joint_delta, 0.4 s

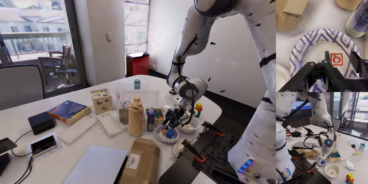R joints -1 36 -10 -140 107 146 8, 402 -33 73, 29 42 -86, 83 -55 1, 41. Camera 50 533 655, 65 -60 -47, -67 -74 2

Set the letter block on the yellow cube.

R501516502510505504497501
